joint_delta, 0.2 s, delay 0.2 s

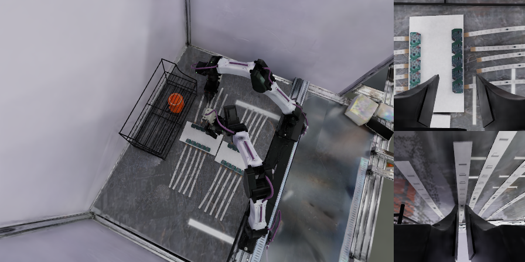R joints -2 147 125 -75 -14 81, 464 -247 13, -9 25 -96, -99 -11 7, 8. L joints -53 129 101 -28 -39 -42, 391 -68 77, 76 3 -65, 3 -100 -1, 58. Camera 305 291 1142, 12 -28 -95, -91 -42 1

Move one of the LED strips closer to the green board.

R505465502495501499492 L500505502499499500501
